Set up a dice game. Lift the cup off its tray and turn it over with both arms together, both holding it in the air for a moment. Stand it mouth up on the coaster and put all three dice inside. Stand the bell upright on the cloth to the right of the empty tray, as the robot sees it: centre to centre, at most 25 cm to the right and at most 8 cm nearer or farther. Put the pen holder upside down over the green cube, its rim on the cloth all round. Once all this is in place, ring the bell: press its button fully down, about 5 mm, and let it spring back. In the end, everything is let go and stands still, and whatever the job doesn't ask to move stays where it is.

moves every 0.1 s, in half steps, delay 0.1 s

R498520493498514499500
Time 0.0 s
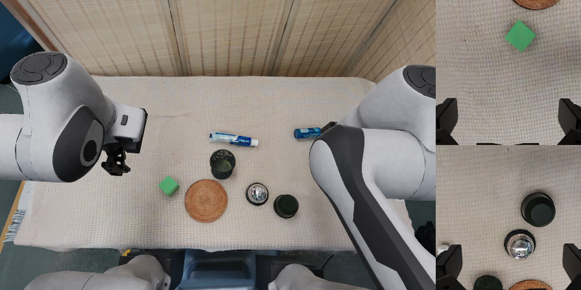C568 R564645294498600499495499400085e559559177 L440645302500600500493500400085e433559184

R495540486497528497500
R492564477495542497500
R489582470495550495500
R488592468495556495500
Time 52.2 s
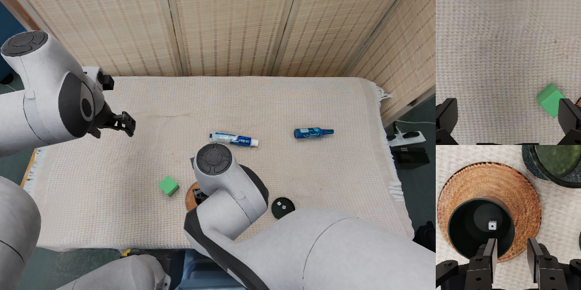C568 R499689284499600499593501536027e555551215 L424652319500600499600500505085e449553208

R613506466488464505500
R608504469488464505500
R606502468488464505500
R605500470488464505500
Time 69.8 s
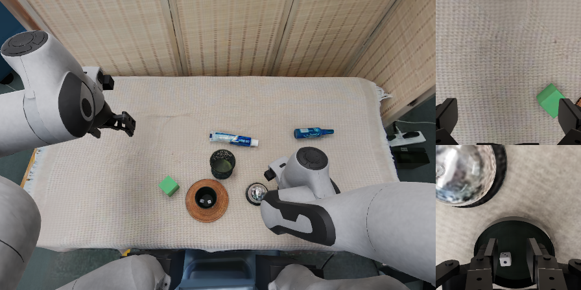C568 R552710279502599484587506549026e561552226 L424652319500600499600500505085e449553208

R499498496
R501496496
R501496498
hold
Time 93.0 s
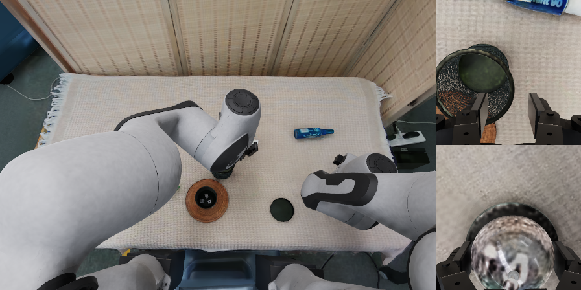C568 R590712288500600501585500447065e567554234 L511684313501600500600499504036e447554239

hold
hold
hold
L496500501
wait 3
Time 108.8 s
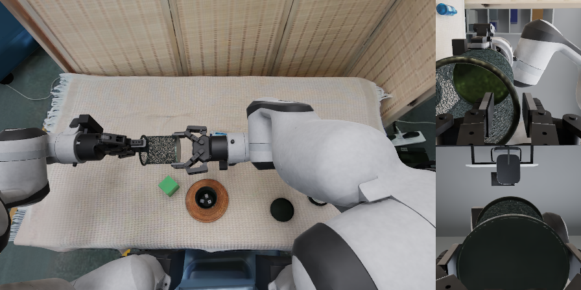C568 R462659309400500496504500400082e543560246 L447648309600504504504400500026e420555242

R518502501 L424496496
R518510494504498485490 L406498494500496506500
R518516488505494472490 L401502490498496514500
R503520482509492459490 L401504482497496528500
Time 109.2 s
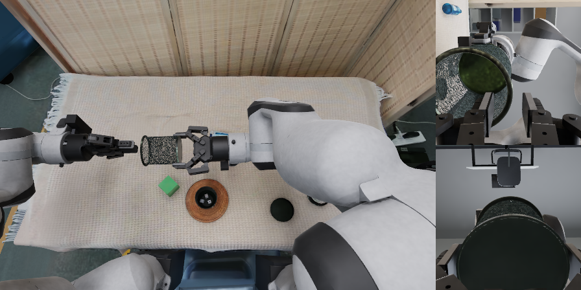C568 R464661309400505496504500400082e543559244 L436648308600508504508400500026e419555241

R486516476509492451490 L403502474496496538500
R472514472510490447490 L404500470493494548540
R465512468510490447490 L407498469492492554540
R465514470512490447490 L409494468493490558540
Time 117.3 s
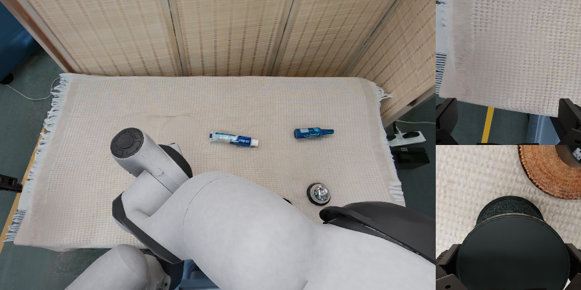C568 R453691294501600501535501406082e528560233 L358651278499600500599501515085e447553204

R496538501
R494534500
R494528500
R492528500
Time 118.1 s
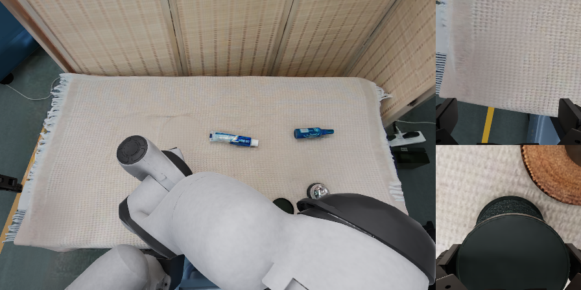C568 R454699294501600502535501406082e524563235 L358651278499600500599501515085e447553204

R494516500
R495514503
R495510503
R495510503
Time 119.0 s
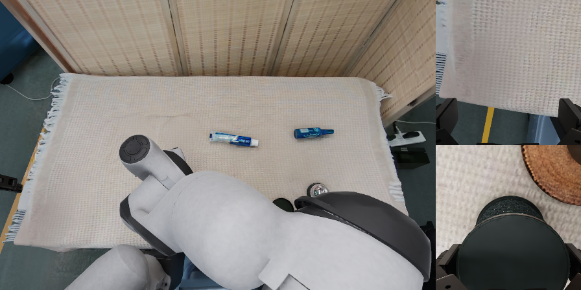C568 R454699295500600501534501406082e523563235 L358651278499600500599501515085e447553204

R494510500
R494510500
R496510501
R496510501
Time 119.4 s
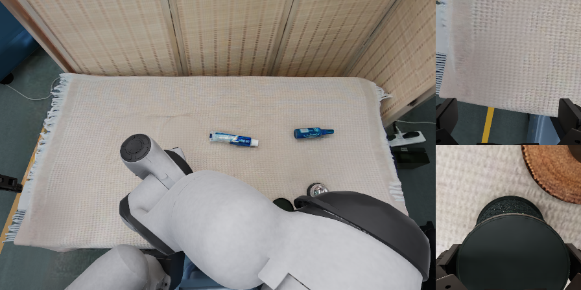C568 R454699295500600500534500406082e523563235 L358651278499600500599501515085e447553204

R496510501
R496510501
R496510501
R496510501
R496508501
R496510501500500500514
R496510501
R502504501
R508496502
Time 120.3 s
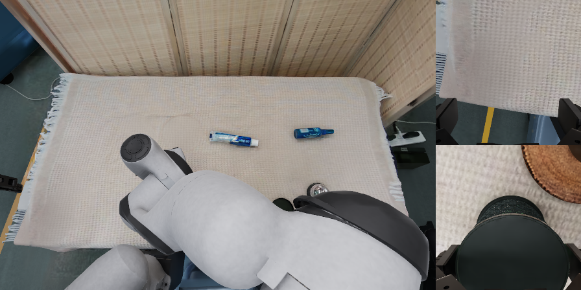C568 R454701295500600500534500406085e523564236 L358651278499600500599501515085e447553204

R508476502
R506458502
R506420502
R506384502
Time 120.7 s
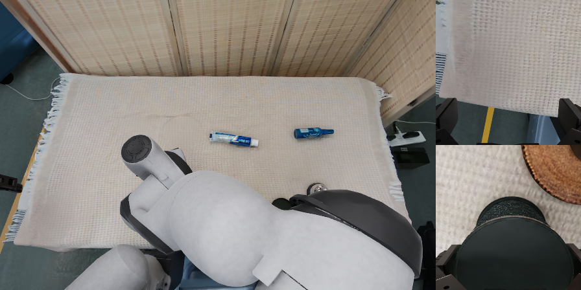C568 R453700295499600501534501406085e524563235 L358651278499600500599501515085e447553204

R539382494497498497500
R571392488497496497500
R582420487497496495500
R605450480495494495460
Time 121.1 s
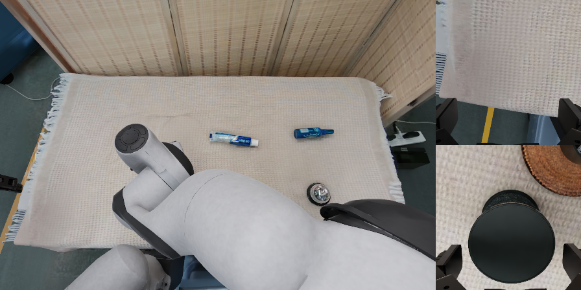C568 R455687295497600499534500406085e531559232 L358651278499600500599501515085e447553204

R617470473496492493460
R624478471495492495460
R629480468495492495460
R629480468495492497460
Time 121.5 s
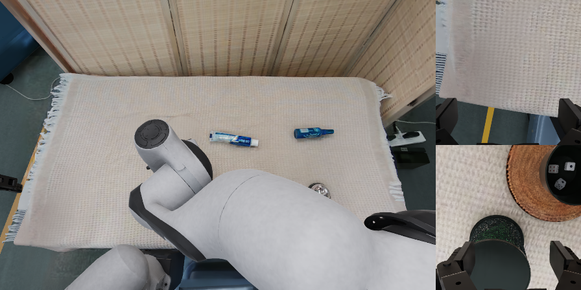C568 R468686294499600496536497407055e539556229 L358650278499600500599501515085e447553204

R624482469497492497460
R623486466497490497460
R621492466496490499464
R616494467496490499473
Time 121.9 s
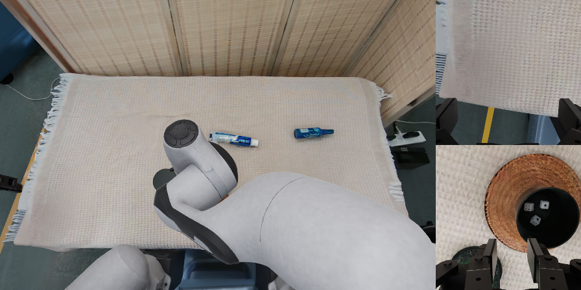C568 R485687291500600493540493408014e548553226 L358650278499600500599501515085e447553204

R616498469498492499482
R614502468498492499491
R610504469499492502500
R610506467499492502500
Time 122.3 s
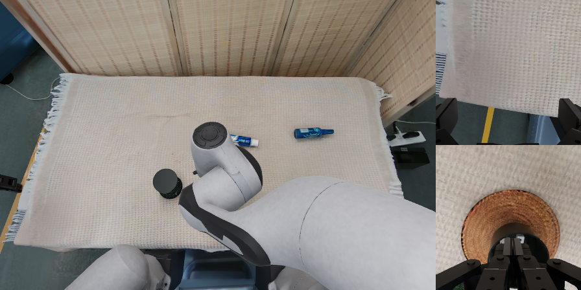C568 R498689289501600490542491410001e554552224 L358650278499600500599501515085e447553204

R610508467498490501500
R606510468498490501499
R604512468497490503499
R604516468499492504499
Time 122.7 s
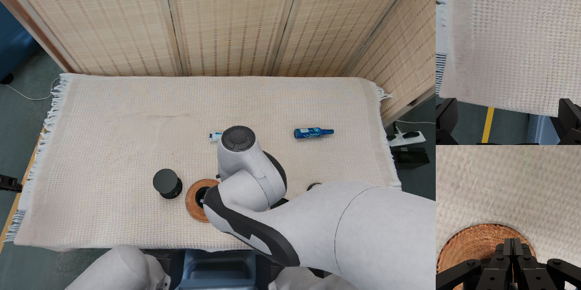C568 R512692286501599488544489411001e560551221 L358650278499600500599501515085e447553204

R600518467499492504499
R600522467498492501499
R596522466498490501499
R594524467498490501499
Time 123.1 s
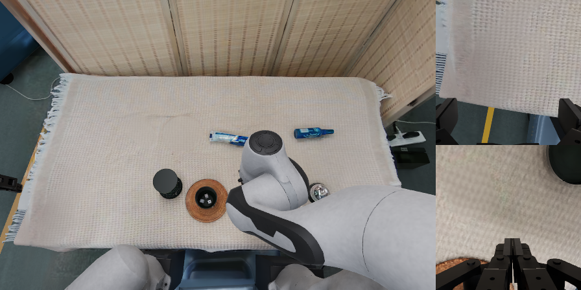C568 R526697284501599486547487413001e564551220 L358650278499600500599501515085e447553204

R592526466497490503499
R592526466497490503499
R589526468497490503499
R582526470497492503499
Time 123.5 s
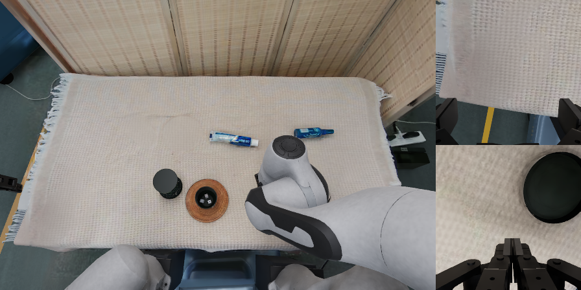C568 R541702281501599483550485415001e567551220 L358650278499600500599501515085e447553204

R572524472498492501499
R561522475498492501499
R544516476498494499499
R537514479498494499499
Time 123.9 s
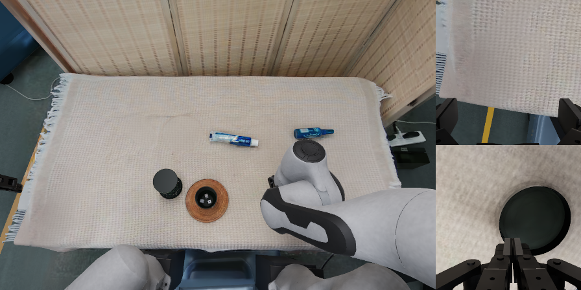C568 R549704280500598482551485415001e568552221 L358650278499600500599501515085e447553204

R532512482500494500499
R530512481500494500499
R528510481
R526510480
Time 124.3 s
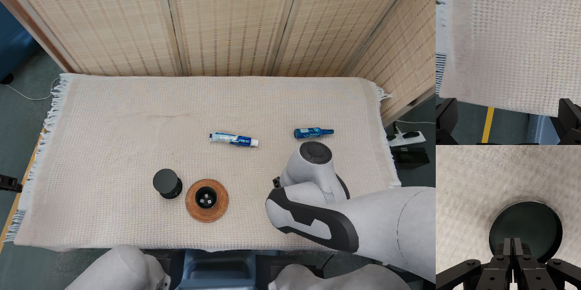C568 R553706279501598482552484416001e568552222 L358650278499600500599501515085e447553204

R524510481
R522510481498494499499
R520508480498494499499
R515506483
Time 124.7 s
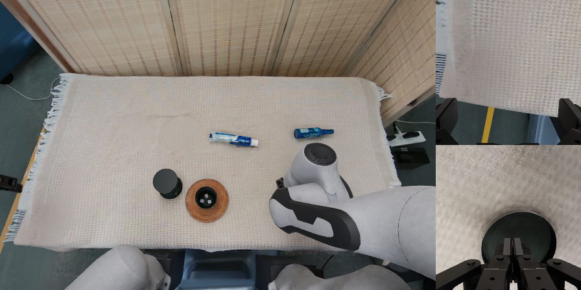C568 R556707278501598482553484416001e567552223 L358650278499600500599501515085e447553204

R510502484
R506502485
R506500487
R506500487
R506500487
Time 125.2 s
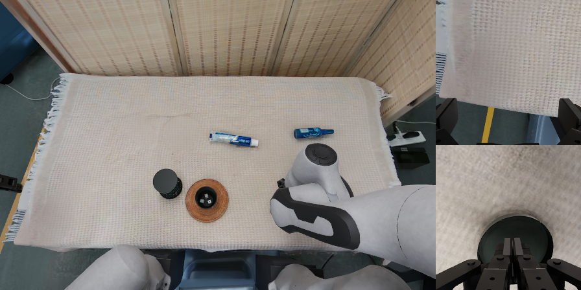C568 R557707278501598481553483417001e567552223 L358650278499600500599501515085e447553204

R504500486
R499498489
R496498493
R494496498
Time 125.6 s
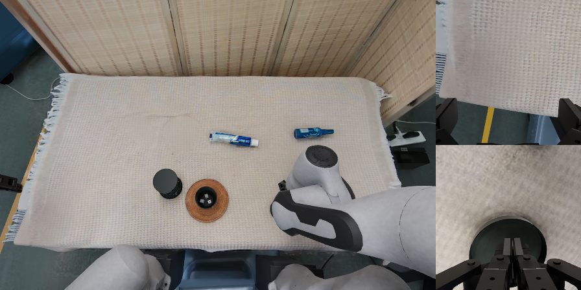C568 R558708276502598481555483418001e568552223 L358650278499600500599501515085e447553204

R496496501
R496496501
hold
hold
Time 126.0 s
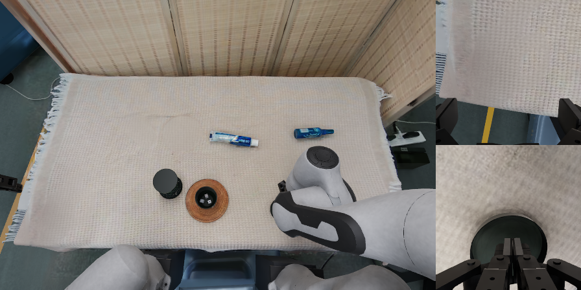C568 R557707277501598482555484418001e569552222 L358650278499600500599501515085e447553204

hold
hold
hold
R502514499
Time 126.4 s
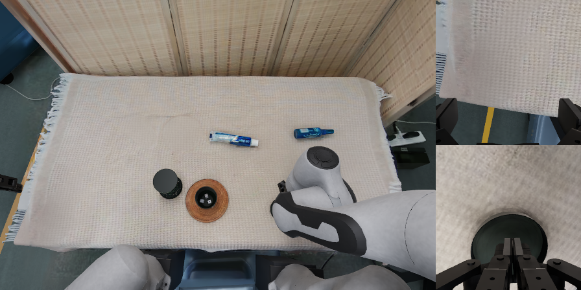C568 R557707276501598482554484418001e569552222 L358650278499600500599501515085e447553204

R501528498
R501542498
R500552500
R504544501
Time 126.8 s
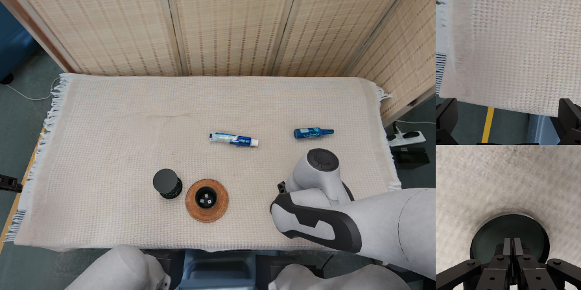C568 R556710276499598482553485417001e566552225 L358650278499600500599501515085e447553204

R507532504
R517520513
R523512523
R527508530
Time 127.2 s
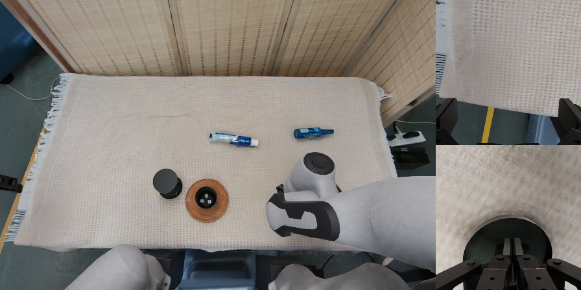C568 R557714275501598481553484417001e562553230 L358651278499600500599501515085e447553204

R531506533
R532506533
R534506534
R532506529
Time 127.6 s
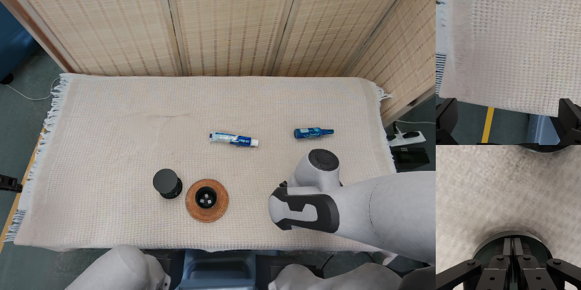C568 R561713279500598482553485417001e561553232 L358651278499600500599501515085e447553204

R529506524
R520508518
R513506514
R506502508
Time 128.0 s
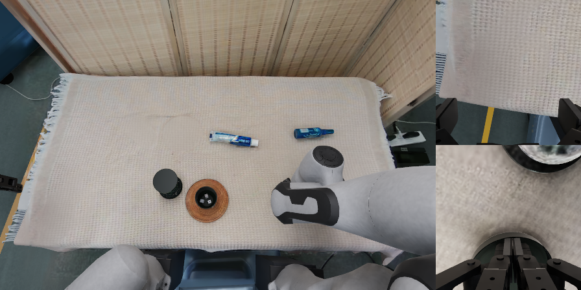C568 R563714280501598483553485417001e561553233 L358651278499600500599501515085e447553204

R499496504
R505458503500496500499
R509420505500494500499
R536414512505488503499
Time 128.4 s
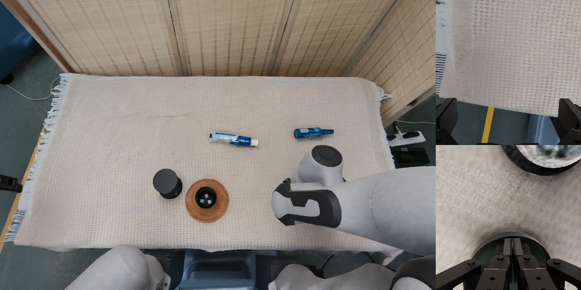C568 R565710280504598482556483419001e566553227 L358651278499600500599501515085e447553204

R558420522512482509499
R572438523514480510499
R578458517514474508499
R573472513511472505499
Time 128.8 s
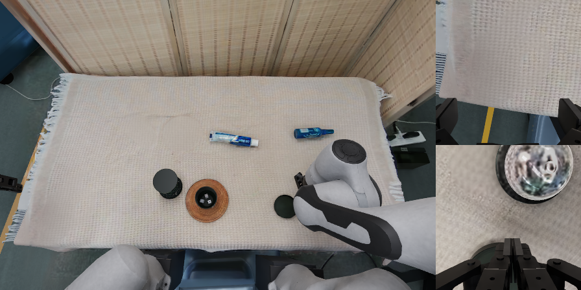C568 R574701284502600490563491423001e575552215 L358651278499600500599501515085e447553204

R564480509509472505499
R553484510507476504499
R539488510507482504499
R536488514506484502499
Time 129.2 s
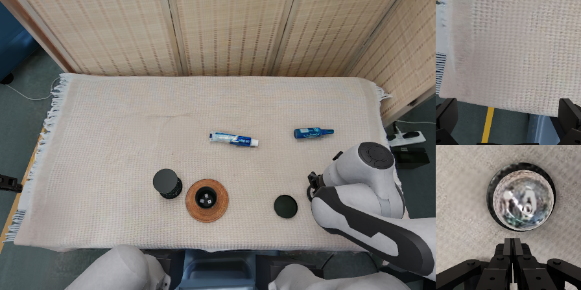C568 R582699285501600495570496429001e579553208 L358650278499600500599501515085e447553204

R533490515506486502499
R533490515506486500499
R531492515506488500499
R529492514506488500499
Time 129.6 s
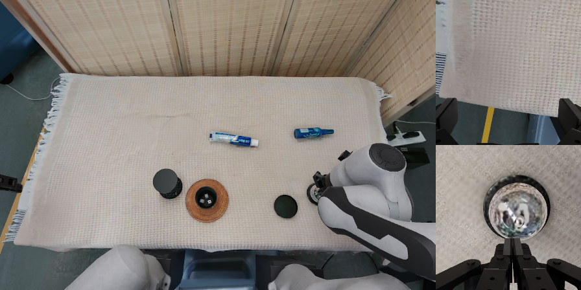C568 R585698286500600497574498433001e580553206 L358650278499600500599501515085e447553204

R529492514504488501499e512504493
R529492514504488501499e515504491
R526492513504490501499
R515492512502492501499
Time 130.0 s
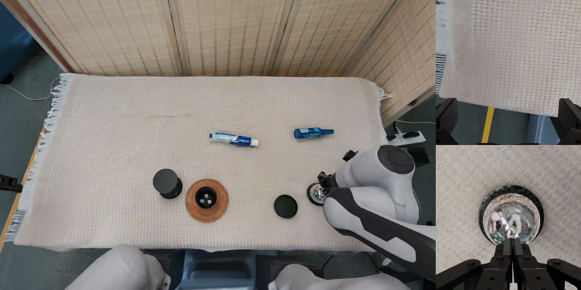C568 R589698286500600499576500435001e581554205 L358650278499600500599501515085e447553204

R509494513502494499499
R505496512
R506496510
R506498510
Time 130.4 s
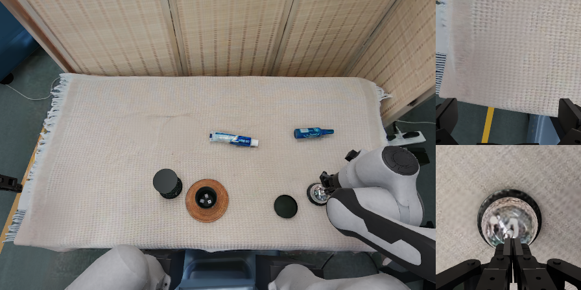C568 R589697287500600500577500436001e582554204 L358650278499600500599501515085e447553204

R506498510
R504498507
R503500505
hold
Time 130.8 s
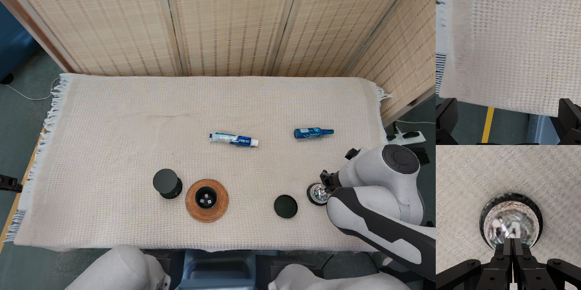C568 R590697288500600501578500437001e582554204 L358650278499600500599501515085e447553204

hold
R502504499
R502502499
hold
hold
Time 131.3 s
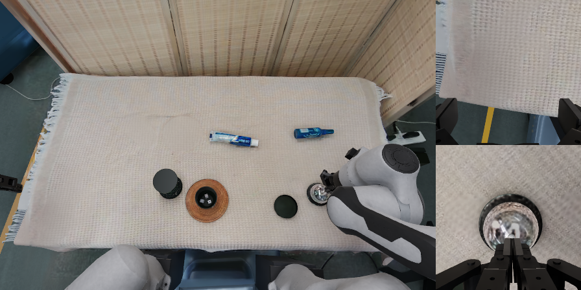C568 R590697288501600500578500437001e582554205 L358650278499600500599501515085e447553204

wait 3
R496506499
R493512496
R493518496
R495522497
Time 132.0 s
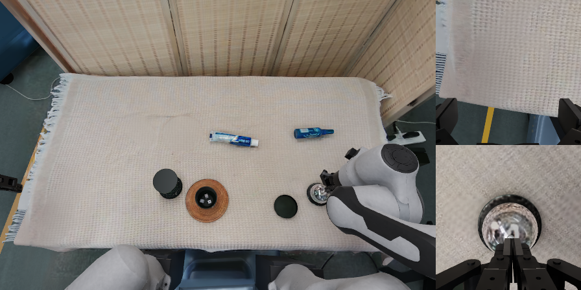C568 R590698288501600500578499438001e581554206 L358650278499600500599501515085e447553204

R493526494
R493526494
R493522494
R493522494
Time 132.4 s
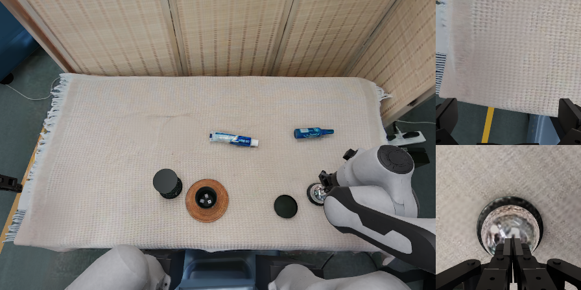C568 R590700288501600500578499437001e580553211 L358650278499600500599501515085e447553204

R493522494
R493518494
R494516492
R494514492
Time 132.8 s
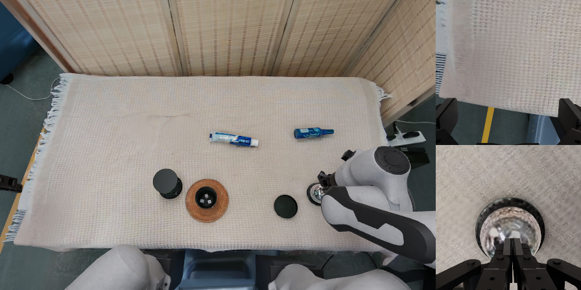C568 R590702288502600500578499437001e579553215 L358650278499600500599501515085e447553204

R495512495
R495510495
R495510495e506502508
R496510493e504502507
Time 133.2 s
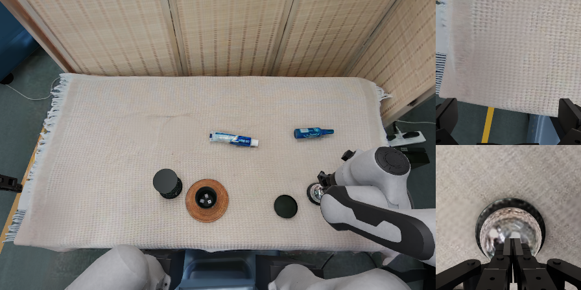C568 R591703289501600501578500437001e579553216 L358650278499600500599501515085e447553204

R496510493
R500500500
hold
hold
hold
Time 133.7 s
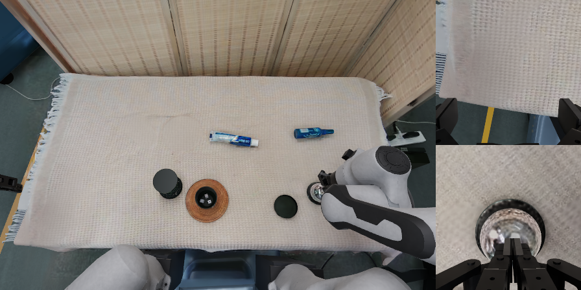C568 R591703289501600501578500437001e579553216 L358650278499600500599501515085e447553204

hold
hold
R499482498
R499466498
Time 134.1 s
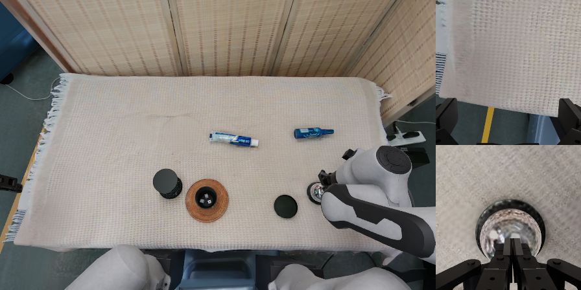C568 R591703289501600501578500437001e579553214 L358650278499600500599501515085e447553204

R499426498
R499390498
R500374500506502502540
R502370499510504501540
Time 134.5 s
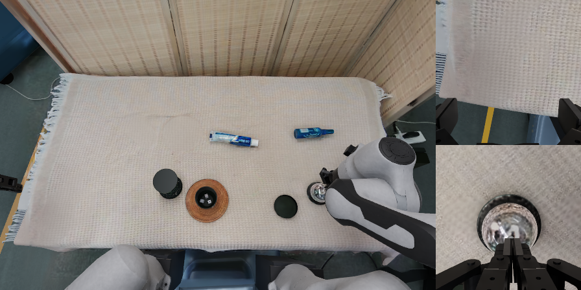C568 R590693290501600497579498439004e582555204 L358650278499600500599501515085e447553204

R503406495508504500540
R505442491507504498540
R505472489505504497540
R507488488502504494540
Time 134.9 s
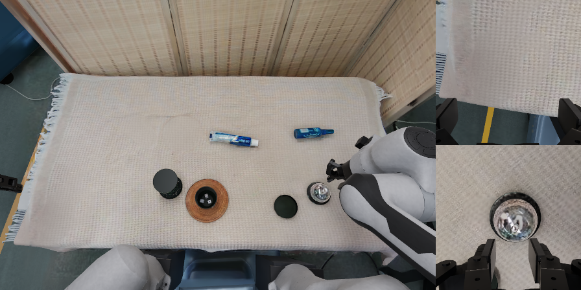C568 R590682291498600501579502438038e585558190 L358650278499600500599501515085e447553204

R507494488500504494540
R508496486500504494538
R507496489502502494530
R502496492503502497521
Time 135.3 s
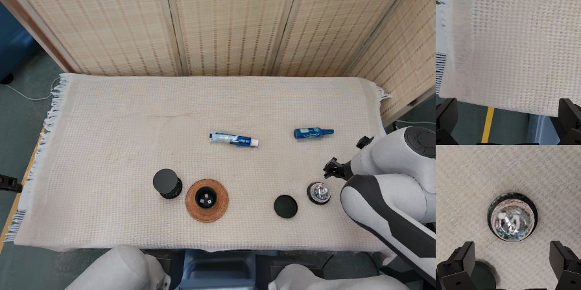C568 R591682290501600500578500437077e585559187 L358650278499600500599501515085e447553204

R500496494502502501512
R499498498
hold
hold
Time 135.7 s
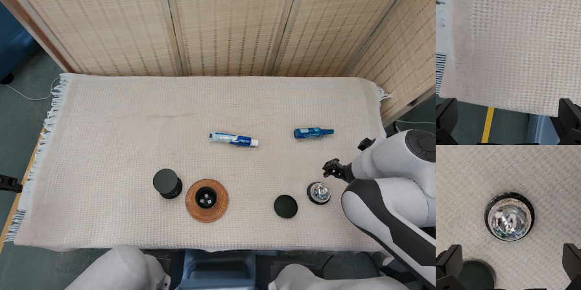C568 R591681289500600501578501437085e585559186 L358650278499600500599501515085e447553204

hold
hold
hold
hold
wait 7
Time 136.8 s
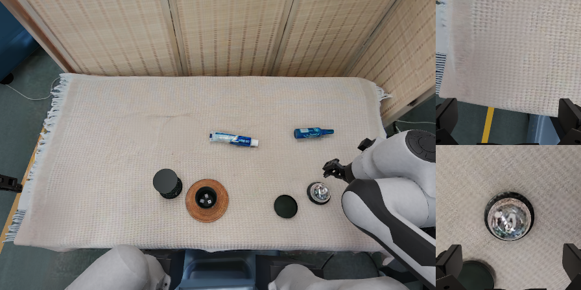C568 R591681289501600501577500437085e585560186 L358650278499600500599501515085e447553204

hold
hold
hold
hold
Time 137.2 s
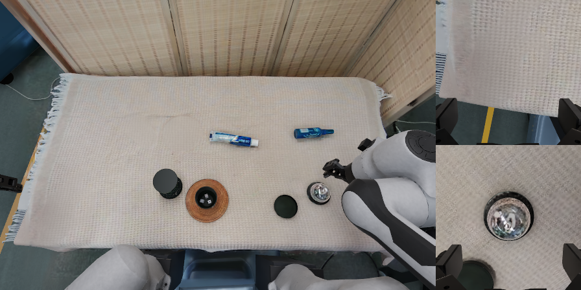C568 R591682289500600501577500437085e585559186 L358650278499600500599501515085e447553204

done
